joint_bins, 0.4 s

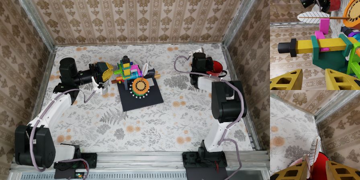R joints 1 107 58 22 35 -31, 495 -375 132, 75 -54 -38, -16 -71 68, 22. L joints -10 75 49 11 57 104, 339 124 278, 41 -90 -15, -6 14 -99, 26. Camera -161 0 965, 50 2 -87, 0 -100 -2

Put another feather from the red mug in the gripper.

128 127 127 129 127 127 63 128 128 128 128 128 128 72
